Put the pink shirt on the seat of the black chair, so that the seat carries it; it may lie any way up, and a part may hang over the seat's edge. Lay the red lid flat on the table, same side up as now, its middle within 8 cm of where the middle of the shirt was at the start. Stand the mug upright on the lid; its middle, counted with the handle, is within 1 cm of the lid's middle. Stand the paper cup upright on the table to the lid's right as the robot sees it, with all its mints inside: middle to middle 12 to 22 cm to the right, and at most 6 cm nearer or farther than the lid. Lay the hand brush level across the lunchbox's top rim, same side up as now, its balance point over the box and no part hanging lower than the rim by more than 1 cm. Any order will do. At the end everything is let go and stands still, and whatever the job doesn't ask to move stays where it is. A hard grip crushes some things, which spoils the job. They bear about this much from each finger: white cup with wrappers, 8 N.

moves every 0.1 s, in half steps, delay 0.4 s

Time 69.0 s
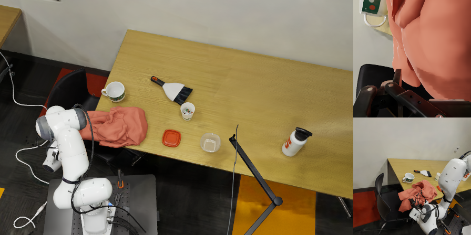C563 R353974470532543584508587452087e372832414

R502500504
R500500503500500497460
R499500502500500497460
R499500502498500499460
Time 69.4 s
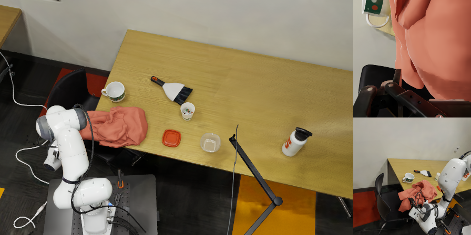C563 R354973472532542585509588453087e372833414

R500498503500500497460
R502496501500500497460
R502496501500500497460
R502502497497500500460
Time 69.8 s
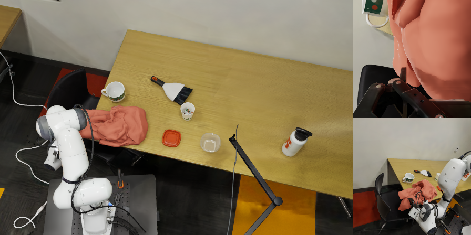C563 R354974472532542585509588453069e372833414

R503506492496500499460
R506506492494500501460
R506506492494500501460
R506506492494502501460
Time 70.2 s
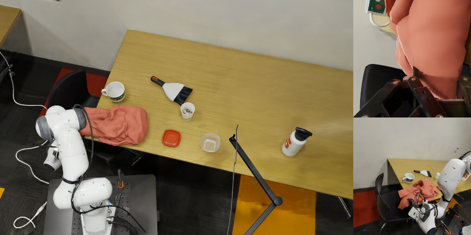C563 R354973473532540586510589455043e371833414

R506506492496502502461
R505506494
R505506494
R505506494
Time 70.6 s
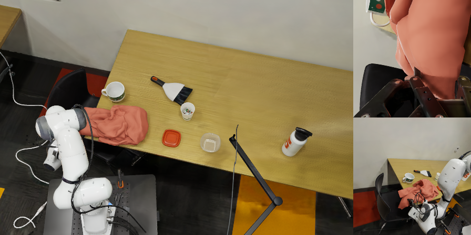C563 R354973473532540586510589455039e371833414

R505506494
R505506494
R505506494
R505506494
R505506494
R504506495
R502506494
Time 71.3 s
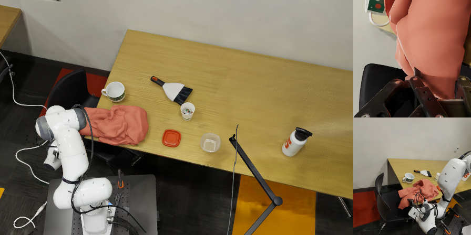C563 R354973473531541586510588454039e371833414

R501506496
R501504496
R501504496
R501504496
R500504497
R500504497
R500504497
R500504497
R500504497
R500504497
R500504497
R500480497
R500456497
R500428497
R497406500
R494370505
R490340510506494495490
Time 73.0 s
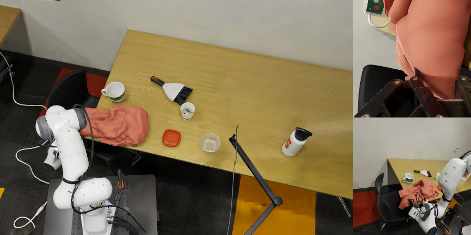C563 R354973473532542585509588453039e372832413

R489318514509494495463
R490350513511492493465
R493344512511492493469
R493340509512492491474
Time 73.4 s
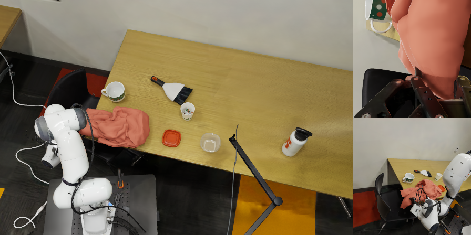C563 R356967471533546582506586450037e374825410

R493322512512492491477
R491348515513492490478
R482370491507488478479
R473394466501484466479
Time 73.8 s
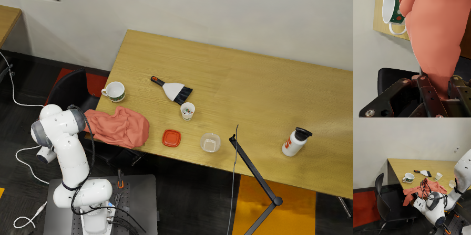C563 R355948471533548581504585448023e378809398

R472416471503484467479
R465436467501478460490
R459452465497474455490
R451464465494468449490
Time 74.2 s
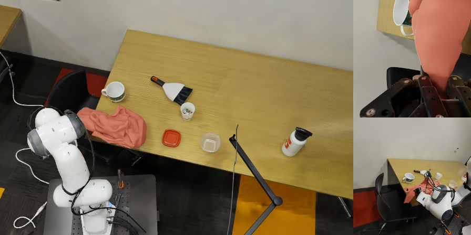C563 R354935468533551580505583445021e381799385

R445468470493464447490
R444472481495462445490
R443476491495460445490
R444482500495460445490
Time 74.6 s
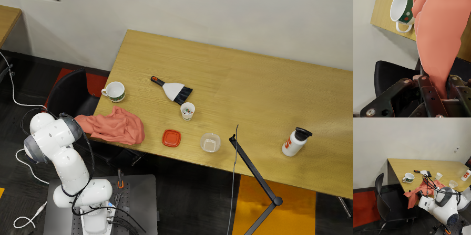C563 R351934459533554577521576438021e379796380

R442488506495460448490
R440492512495460448490
R436494516494458449490
R433496521494458449490
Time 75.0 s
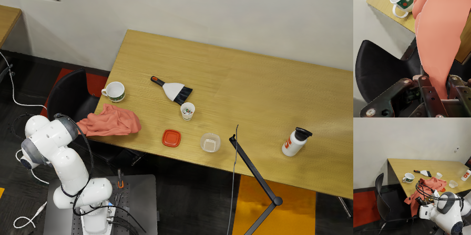C563 R344936451531557576545561435021e377797379

R432498523495458451490
R433502524494458452490
R433504524493456454490
R438508525490456454490
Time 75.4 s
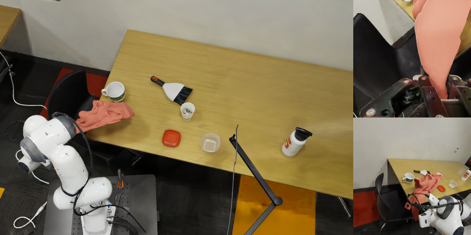C563 R338941447528560575567543440021e374799382

R442510529490458457490
R451498533499468466490
R460498535501472470490
R466498537502474471490
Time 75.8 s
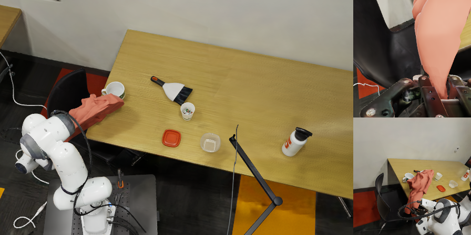C563 R332946445525564573584522451021e372802386

R469496537502476474490
R471494538504478475490
R472488539508482481490
R472490536506484482490
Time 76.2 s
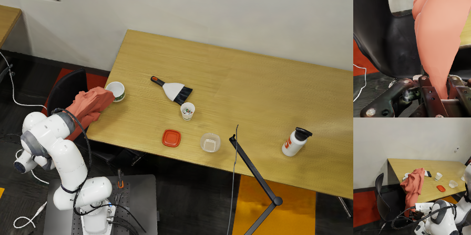C563 R327951444523568569592507462021e371805390

R473494535505484484490
R471498533504484482490
R473498532504484485490
R473494532507488488490
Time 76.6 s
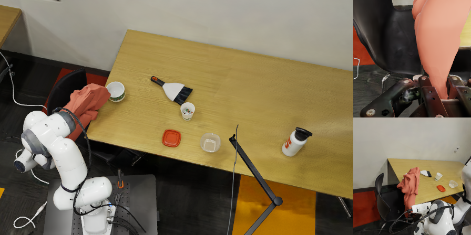C563 R326953444523570568595498469021e370806392

R473490532507490491490
R473488532509490492490
R473486532511492493490
R475484532511492493490
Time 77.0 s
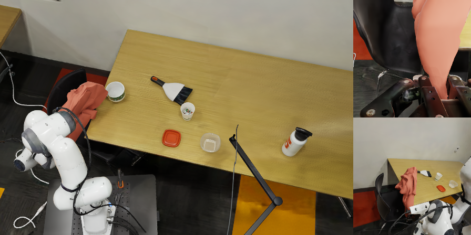C563 R326955445524571566596493473021e370807393

R478486528511492493490
R487486523511494493490
R497486520509496495490
R503486515508498496490
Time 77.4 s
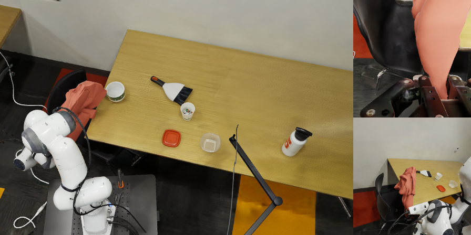C563 R325955445523571566596491475020e369808393

R505488509507500498490
R506492505
R504494501
R501496498
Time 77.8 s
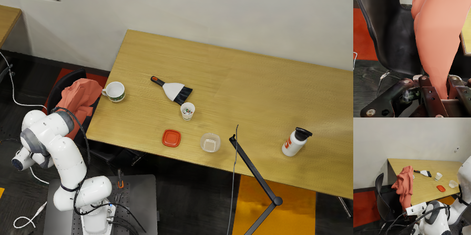C563 R322955448523569568597490478020e368809394

R501498496
R501498496
R501498496
R502498497
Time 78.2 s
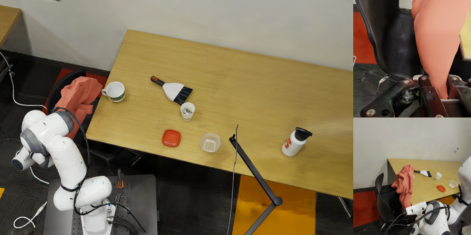C563 R322954449524567570597489478020e368809394

R502498497
R502498497
R502498497
R502498497
R501496498
hold
R500496500
R500496500
R498498503499492494490
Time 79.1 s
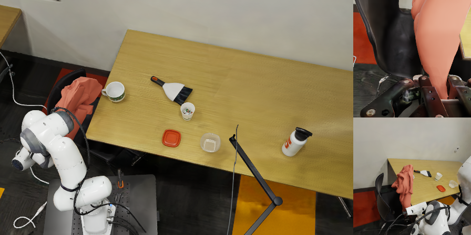C563 R322954449524568570597489477020e367809394

R495500506497484488490
R497516513492474478490
R502532520485466471490
R516560522475466470490
R528588522467470471490
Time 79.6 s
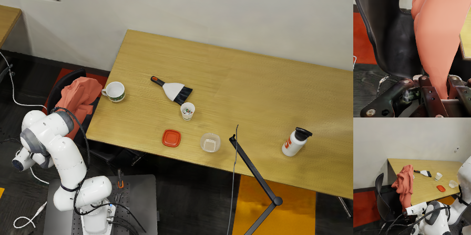C563 R322954449523567570597489478020e368809394

R526592518466478479490
R526602518464484482490
R525610517459486484490
R519604515463488486490
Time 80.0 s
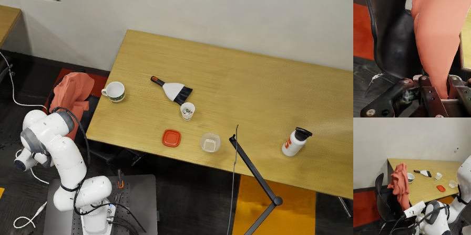C563 R323955450522566572597478491020e368810394

R519610512460492486490
R521616509457494487490
R516608505460496489490
R518612504459496488490
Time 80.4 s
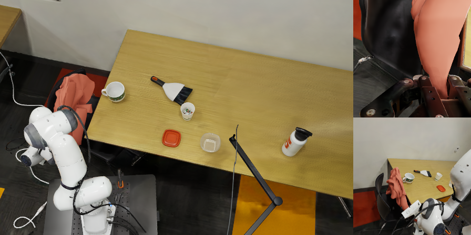C563 R329966452524574563594466504020e369815401

R519616502459496488490
R516610502460496489490
R512608501463498492490
R509602502466498494490
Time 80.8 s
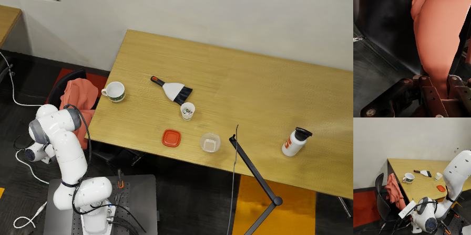C563 R333978453528580553591460513020e369823407

R506594502470498497490
R502576501476498499490
R497568500480500502490
R496560499483500502490
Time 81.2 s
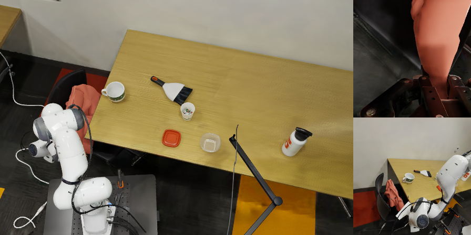C563 R337990453534584542587455520020e370832413

R496556499485500503490
R496550499485500503490
R497548500486500505490
R497546500486502505490
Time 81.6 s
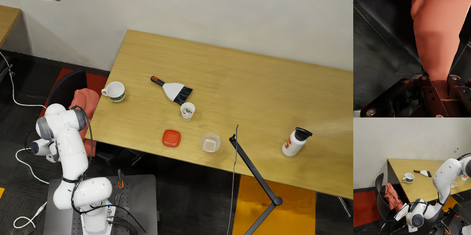C563 R338997453537586537585453524020e369838416

R496548499489502504490
R496550499489500504490
R494548498489500504490
R496542499489500504540
